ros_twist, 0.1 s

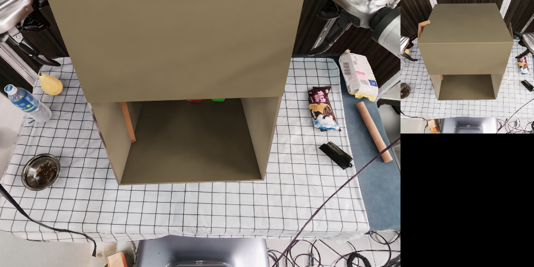R 607 -246 496, 10 66 -75, 89 28 37, 106, tips -18 63 141, -23 159 140, -27 81 82, -41 81 70, -57 80 61. L 598 253 492, 19 -52 -83, 91 -22 34, 103, tips -17 61 142, -10 153 146, 9 80 89, 27 80 84, 43 78 76. Camera 207 -32 882, 40 1 -92, -2 -100 -2

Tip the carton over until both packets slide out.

right_twist: {linear: {x: -0.122, y: -0.003, z: -0.022}, angular: {x: -0.01, y: 0.19, z: 0.04}}
right_gripper: {position: 0.106}
right_thumb: {thumb_x: 0.000, thumb_y: 0.000, thumb_z: 0.000}
right_index: {index_x: 0.000, index_y: 0.000, index_z: 0.000}
right_middle: {middle_x: 0.000, middle_y: 0.000, middle_z: 0.000}
right_ring: {ring_x: 0.000, ring_y: 0.000, ring_z: 0.000}
right_little: {little_x: 0.000, little_y: 0.000, little_z: 0.000}
left_twist: {linear: {x: -0.118, y: 0.004, z: -0.020}, angular: {x: 0.12, y: 0.18, z: -0.05}}
left_gripper: {position: 0.103}
left_thumb: {thumb_x: 0.000, thumb_y: 0.000, thumb_z: 0.000}
left_index: {index_x: 0.000, index_y: 0.000, index_z: 0.000}
left_middle: {middle_x: 0.000, middle_y: 0.000, middle_z: 0.000}
left_ring: {ring_x: 0.000, ring_y: 0.000, ring_z: 0.000}
left_little: {little_x: 0.000, little_y: 0.000, little_z: 0.000}
